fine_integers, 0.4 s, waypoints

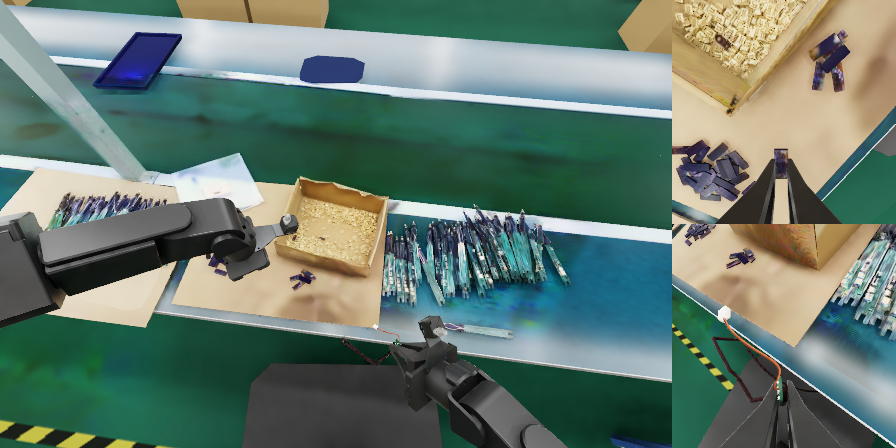R 287 -83 45, 53 53 -66, 48 -83 -29, 6. L 437 184 69, 5 -8 -100, -90 -43 -1, 9. Base. Camera 218 27 620, 49 0 -87, 2 -100 0
28714,-8263,4474,-24634,-4937,-9375,592,43707,18422,6931,26198,-16572,1363,867,0,0,0

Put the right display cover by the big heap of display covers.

28736,-8224,4524,-24605,-4975,-9420,0,45429,22076,6013,27360,-14456,1513,645,-14,0,-6
